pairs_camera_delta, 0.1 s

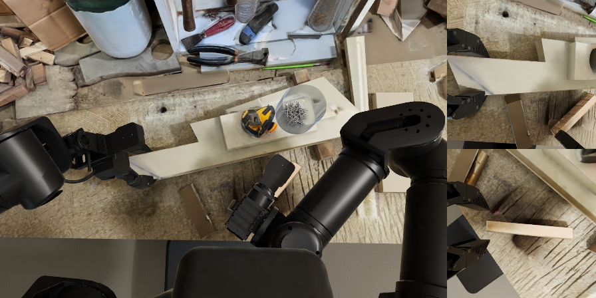R 66 175 772, 4 26 96, 81 56 -19, 61. L -190 44 804, 37 16 92, 23 94 -25, 62. Camera 854, -4 -25 -97

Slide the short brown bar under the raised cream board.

R: position x=-15 y=+1 z=-4 rotation rx=-0.5 ry=-2.3 rz=-7.5 grip=+4 | L: position x=+0 y=+0 z=+0 grip=-41
